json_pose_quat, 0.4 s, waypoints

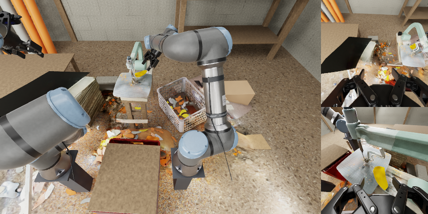R 633 -104 55, -34 62 -71, 90 43 -5, 87. L 377 398 312, 46 -4 -89, 0 -100 5, 88. Camera -309 -191 738, 64 -2 -77, -2 -100 0
{"right": {"position": [0.633, -0.104, 0.055], "rotation": [0.336, -0.501, -0.776, -0.184], "gripper": 0.087}, "left": {"position": [0.377, 0.398, 0.312], "rotation": [0.022, 0.971, 0.004, 0.236], "gripper": 0.088}}

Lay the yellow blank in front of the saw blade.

{"right": {"position": [0.642, -0.095, 0.031], "rotation": [0.350, -0.466, -0.785, -0.208]}}
